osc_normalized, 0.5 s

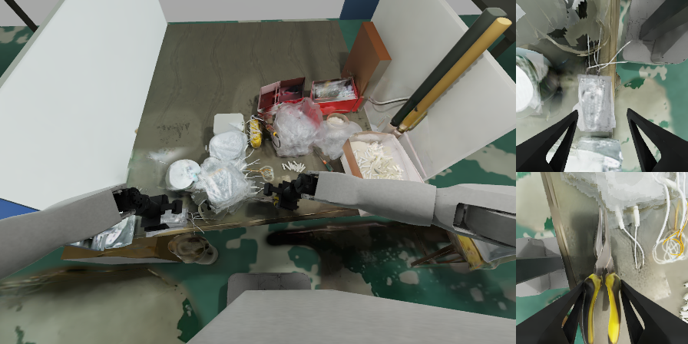R 443 -26 55, 6 38 -92, 99 -13 1, 53. L 363 400 116, 1 -17 -99, -100 -10 0, 75. Base. Head 0 63. Camera 160 58 880, 45 0 -89, -1 -100 -1

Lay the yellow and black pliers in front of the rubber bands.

[-0.021, 0.145, -0.071, -0.005, 0.005, 0.030, -0.03, 0.000, 0.000, 0.000, 0.000, 0.000, 0.000, -0.68, 0.000, 0.000, 0.000, 0.000, 0.000]
